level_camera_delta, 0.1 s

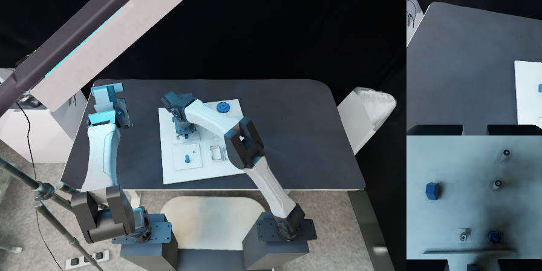R -73 882 579, -3 92 40, 99 -3 15, 10. L -286 720 518, -16 70 69, 97 0 23, 0. Camera 917, 0 84 55, 100 0 0

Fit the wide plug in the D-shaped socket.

R514509485503500498490 L500500500500500500500
